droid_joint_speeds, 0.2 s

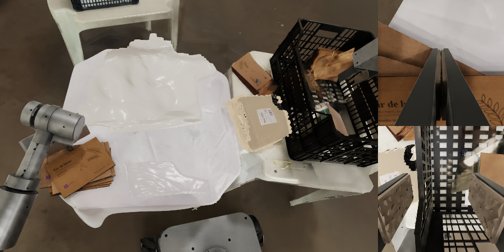R joints 43 36 -42 -97 121 59 57, 487 -379 307, 20 -5 -98, -22 -97 1, 50. L joints 70 85 -87 -94 -23 99 -52, 474 516 30, 16 9 -98, 48 -88 0, 0. Camera 176 295 725, 41 -24 -88, -19 -96 18

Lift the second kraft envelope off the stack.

[0.00, -0.02, -0.01, -0.02, -0.01, -0.02, -0.01, 0.36, 0.05, 0.02, 0.02, -0.09, 0.02, 0.03, -0.03, 1.00]
